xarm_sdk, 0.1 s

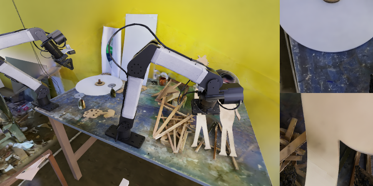R 199 -628 129, 59 1 -81, 26 -95 17, 61. L 195 245 223, 44 -6 -90, -21 -98 -3, 92. Camera -400 -589 535, 78 38 -50, 44 -90 0
right.set_servo_cartesian([199.0, -628.2, 128.9, 168.2, -34.4, 21.8])
right.set_gripper_position(554)
left.set_servo_cartesian([195.4, 244.9, 222.5, -177.9, -26.4, -13.0])
left.set_gripper_position(834)

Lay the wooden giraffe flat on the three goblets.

right.set_servo_cartesian([205.1, -628.3, 111.7, 168.8, -33.3, 20.7])
right.set_gripper_position(547)
left.set_servo_cartesian([218.2, 261.3, 252.1, -180.1, -32.7, -12.6])
left.set_gripper_position(837)
